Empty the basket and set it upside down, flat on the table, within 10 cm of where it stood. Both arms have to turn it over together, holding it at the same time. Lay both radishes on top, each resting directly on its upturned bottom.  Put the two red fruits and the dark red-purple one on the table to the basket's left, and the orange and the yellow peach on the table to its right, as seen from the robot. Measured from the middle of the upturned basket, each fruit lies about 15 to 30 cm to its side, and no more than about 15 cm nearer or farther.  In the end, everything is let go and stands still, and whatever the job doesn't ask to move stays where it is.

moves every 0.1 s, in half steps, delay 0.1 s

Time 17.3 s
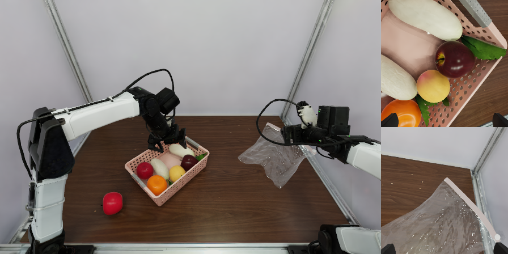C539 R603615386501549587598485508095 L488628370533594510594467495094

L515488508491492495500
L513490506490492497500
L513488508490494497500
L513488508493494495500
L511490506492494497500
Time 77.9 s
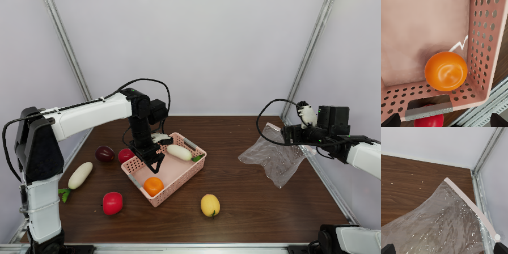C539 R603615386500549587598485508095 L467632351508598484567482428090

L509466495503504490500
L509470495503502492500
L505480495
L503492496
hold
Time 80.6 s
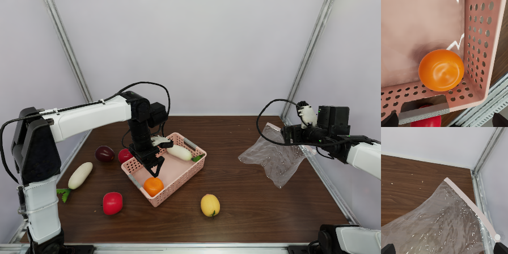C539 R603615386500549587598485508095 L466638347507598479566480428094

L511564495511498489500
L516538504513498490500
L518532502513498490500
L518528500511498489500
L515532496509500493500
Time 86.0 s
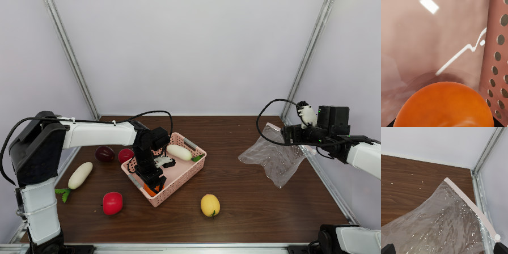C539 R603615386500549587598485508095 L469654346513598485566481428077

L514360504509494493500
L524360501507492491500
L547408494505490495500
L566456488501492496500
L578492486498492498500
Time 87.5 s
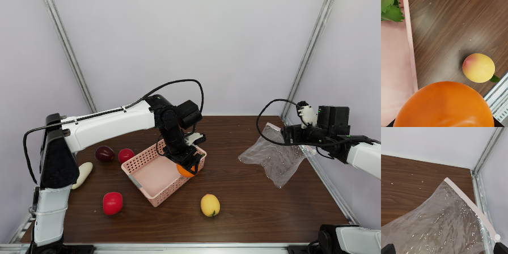C539 R603615386500549587598485508095 L505629346530595497568476431077

L584520517505490491500
L602518519506490489500
L583520517505492491500
L581526513503492492500
L581526513503492492500
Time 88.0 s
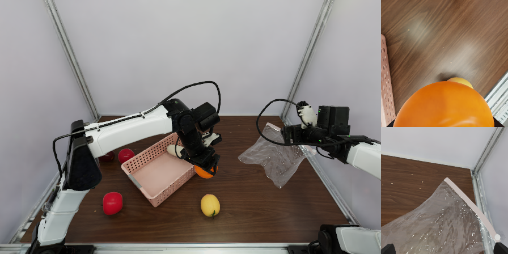C539 R603615386500549587598485508095 L518630346536593499569473433077

L599522517504490488500
L573528510503492494500
L562552504501492496500
L554568505498492498500
L567574511501492492500
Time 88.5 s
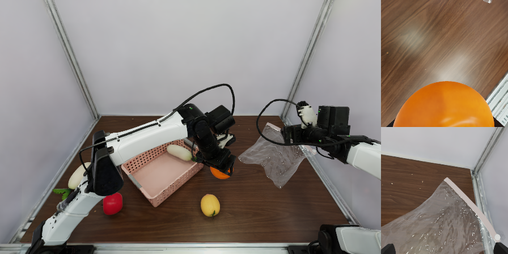C539 R603615386500549587598485508095 L532632347542591501569469435077

L561594514502492488500
L547598512504494486500
L531592512504494484500
L530552518507494479500
L540496521512494471500
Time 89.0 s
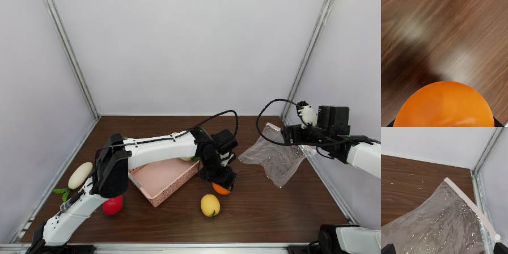C539 R603615386500549587598485508095 L534655345538593498572469438077

L543472524514496470500
L536474521511498475500
L526488516509498481500
L519500511506498487500
L513506508503498490500
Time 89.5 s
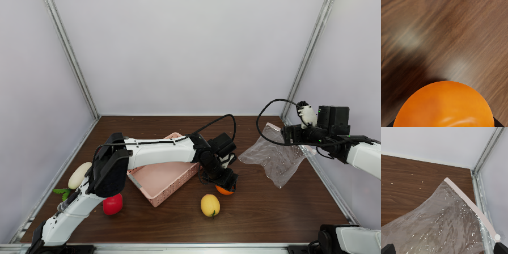C539 R603615386500549587598485508095 L537657347546589502570465438077

L513504508503498490500
L513504508503498490500
L511508508503500492500
L511502508503500492500
L511498508503500492500
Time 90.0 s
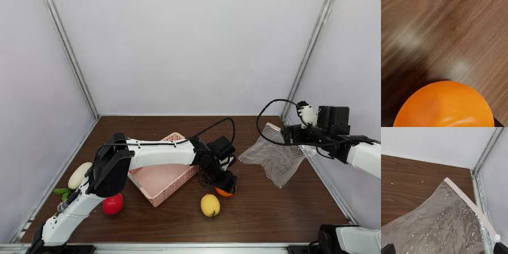C539 R603615386500549587598485508095 L538659347547588503570465438077

L509498507503500492500
L509500505503500492500
L507500505503500494500
L507498505503500494500
L507494505
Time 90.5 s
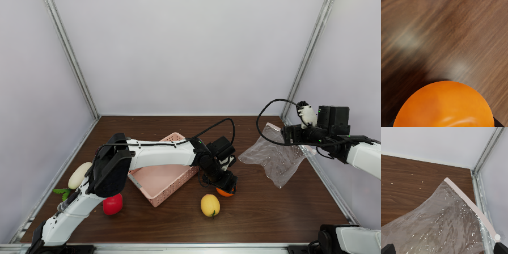C539 R603615386500549587598485508095 L538660348548588503570464438077

L505496505
L502496502
L500496502
L500496500
L500494500
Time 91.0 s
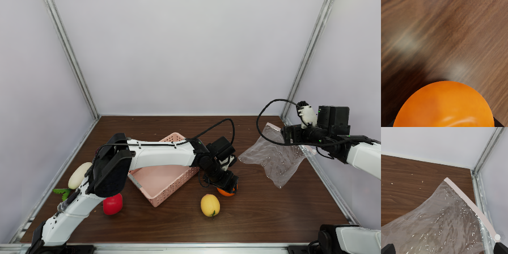C539 R603615386500549587598485508095 L539660348549587504569463438077

L500494500
L500494500
L500496500
L500496500
L500496500
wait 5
L500498502500500500516
L500498502500500500516
L500498502500500500512
L502496500
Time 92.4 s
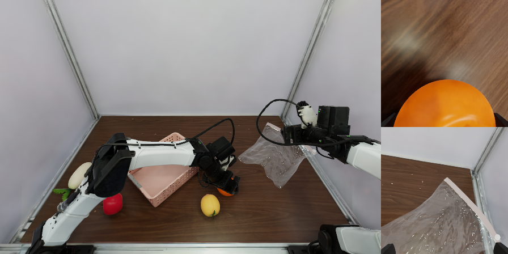C539 R603615386500549587598485508095 L539660348549587504569464438092

L504496501
L504496501
L495474505
L485456510
L467420518
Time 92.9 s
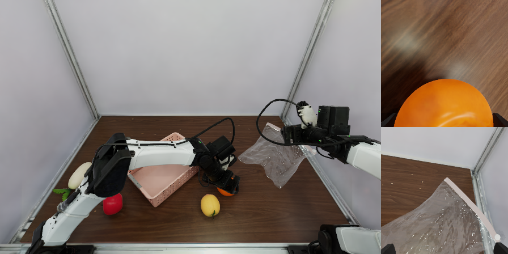C539 R603615386500549587598485508095 L538658348549587503569464438092

L454390524
L441398535510510501500
L435422538518520504500
L431464533524530513500
L431498531528538520500
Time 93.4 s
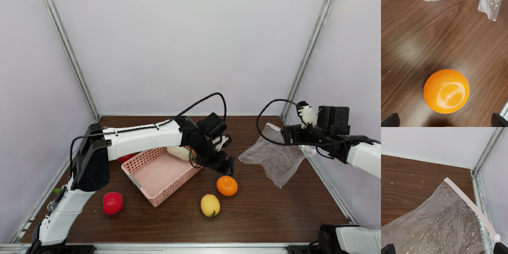C539 R603615386500549587598485508095 L531636355553585508565466432092

L429518531529542524500
L425526535531544526500
L421526536533544526500
L422520538535544527500
L424516539533546526500
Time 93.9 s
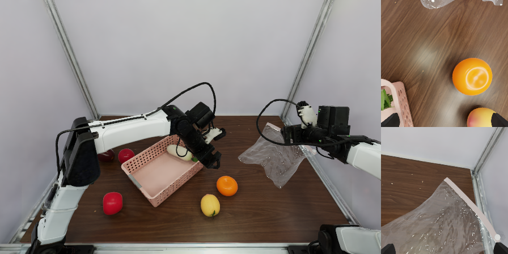C539 R603615386500549587598485508095 L519633362548587512549485414092

L426516539533546526500
L424520539531546528500
L423524536530546532500
L425522537528546532500
L425522535528548534500
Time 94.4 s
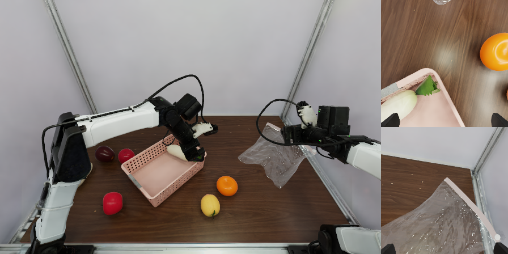C539 R603615386500549587598485508095 L508630370542588520527508404092

L423522534526548534500
L423520534526548534500
L423520534524548535500
L423520532522548535500
L423522532519548537500
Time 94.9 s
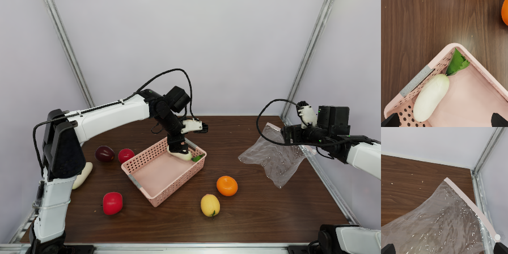C539 R603615386500549587598485508095 L497627378536590525500527404092

L427518531518546535500
L445516523514538528500
L455510520513534526500
L461506517511530522500
L463504517510526519500
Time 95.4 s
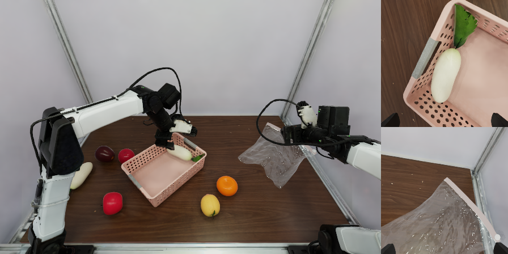C539 R603615386500549587598485508095 L488628383529592526477533409092

L465506518508522519500
L470508514504516515500
L476508513504516515500
L477514509502514514500
L474514511502514514500
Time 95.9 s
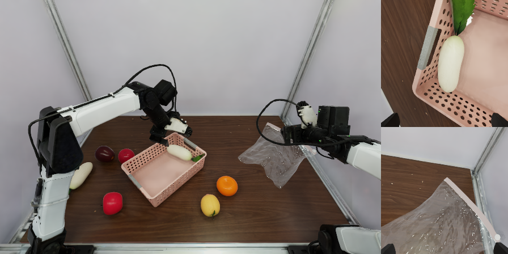C539 R603615386500549587598485508095 L483626385526592528464537414092

L474516513502512514500
L476516511500510512500
L483518510501508510500
L487520506499506510500
L490520503497504508500
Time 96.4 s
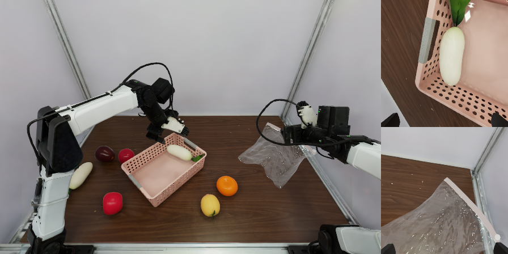C539 R603615386500549587598485508095 L481625387525592529458537417092

L492520503497502508500
L492522503497500508500
L492520503497500506500
L494520503497500506500
L496520501
